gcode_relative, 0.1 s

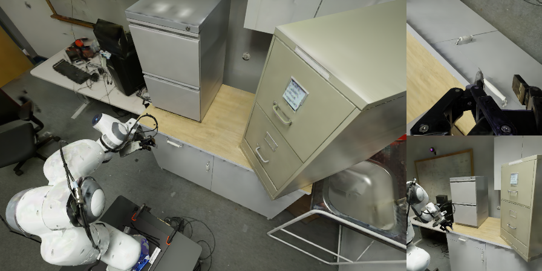R 465 193 142, 35 -39 -85, -49 70 -52, 38. Camera 108 -350 1098, 49 28 -82, 50 -87 0

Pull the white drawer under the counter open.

G91 G1 X7.9 Y2.5 Z-14.4 A-2.0 B-1.9 C3.3 S37.5
